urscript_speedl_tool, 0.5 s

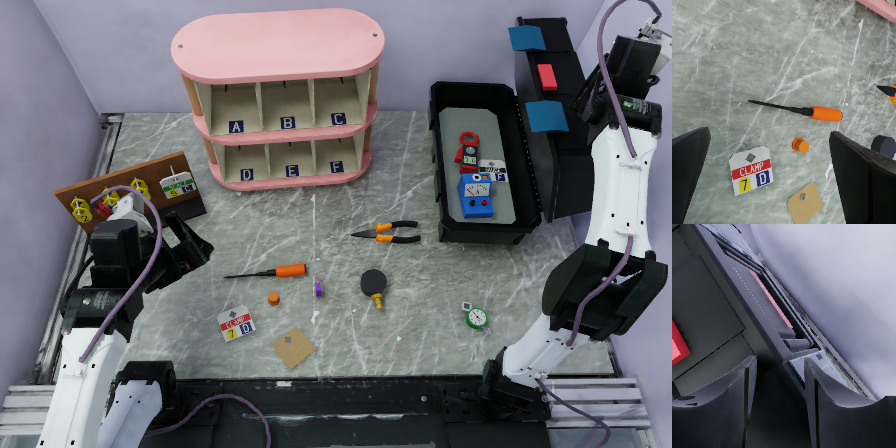R 483 629 643, 47 48 74, 81 11 -58, 33. L -255 792 412, 14 62 78, 84 -48 23, 87. Camera 961, 2 85 52, 100 -2 0

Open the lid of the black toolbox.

speedl(in_tool([0.037, 0.004, -0.006, 0.00, 0.12, 0.04]), a=5) # right
rq_move(161) # right
speedl(in_tool([0.000, 0.000, 0.000, 0.00, 0.00, 0.00]), a=5) # left
rq_move(0) # left
